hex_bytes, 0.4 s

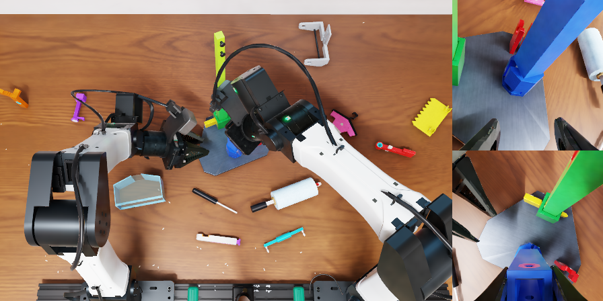R 20 745 316, -36 87 34, 67 -2 74, 26. L -60 831 302, 87 47 11, 32 -39 -86, 37. Camera 909, 0 94 33, 100 0 0

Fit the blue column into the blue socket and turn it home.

80F8058018C5813698FFF800800800800800800984
